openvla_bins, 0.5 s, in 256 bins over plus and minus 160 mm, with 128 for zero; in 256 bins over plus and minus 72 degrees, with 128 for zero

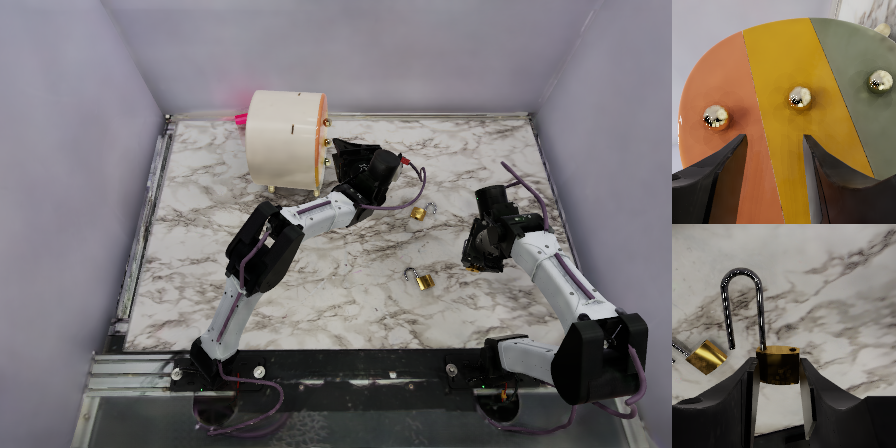R 324 90 951, 10 18 98, 94 31 -16, 31. L 7 -185 1012, -21 -71 67, -3 69 72, 42. Camera 962, 0 -49 -87

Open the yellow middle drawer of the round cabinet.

128 128 128 128 128 128 0 126 128 129 128 128 128 119
